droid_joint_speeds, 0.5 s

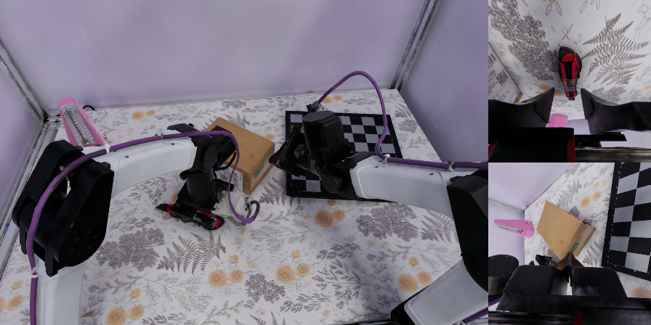R joints 23 90 47 11 0 44, 390 -111 123, 79 34 -51, -4 -80 -60, 0. L joints -40 120 89 -59 0 78, 325 87 36, 1 0 -100, -89 46 -1, 57. Camera -105 -3 718, 63 -5 -77, -9 -100 -1

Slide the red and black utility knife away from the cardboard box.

[0.00, 0.00, 0.00, 0.00, 0.00, 0.00, 1.00, 0.00, 0.03, -0.04, 0.06, 0.00, 0.00, 0.33]
